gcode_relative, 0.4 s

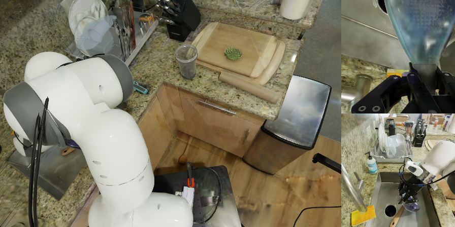R 411 476 240, 13 55 -82, -99 15 -5, 26. Camera -30 -154 983, 49 7 -87, -12 -98 -15

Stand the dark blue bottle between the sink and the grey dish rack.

G91 G1 X28.6 Y-33.2 Z81.0 A2.7 B1.7 C-5.7 S0.4
